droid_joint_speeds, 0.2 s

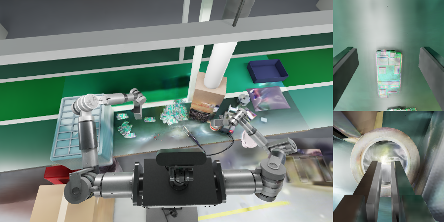R joints 146 -50 -132 -110 51 104 46, 462 -351 98, 42 -1 -91, -1 -100 1, 7. L joints -19 82 50 -80 -125 51 -140, 548 237 88, 0 -1 -100, 100 1 0, 47. Camera -100 49 1295, 49 -1 -87, -2 -100 0

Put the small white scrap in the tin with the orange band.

[-0.10, -0.02, -0.05, 0.14, -0.08, -0.17, -0.03, 0.98, 0.00, 0.00, 0.00, 0.00, 0.00, 0.00, 0.00, 0.42]
